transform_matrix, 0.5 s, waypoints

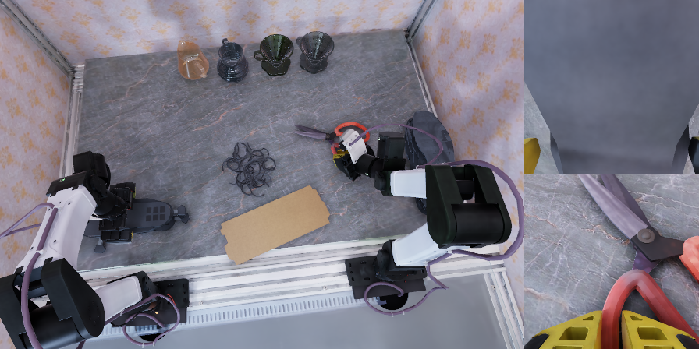R 328 -249 13, 60 48 -64, 62 -79 -1, 10. L 205 344 62, -1 0 -100, 100 -5 -1, 93. Camera -4 3 878, 33 -2 -94, -11 -99 -2
right matrix: 0.511 0.617 0.599 0.328 0.392 -0.787 0.477 -0.249 0.765 -0.008 -0.644 0.013; gripper: 0.010
left matrix: 0.049 0.999 -0.009 0.205 0.999 -0.049 -0.001 0.344 -0.002 -0.009 -1.000 0.062; gripper: 0.093

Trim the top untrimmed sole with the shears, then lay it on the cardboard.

right matrix: 0.581 0.607 0.541 0.313 0.382 -0.791 0.478 -0.248 0.718 -0.071 -0.692 0.011; gripper: 0.000
left matrix: 0.051 0.998 -0.035 0.200 0.999 -0.051 -0.006 0.343 -0.007 -0.034 -0.999 0.063; gripper: 0.025
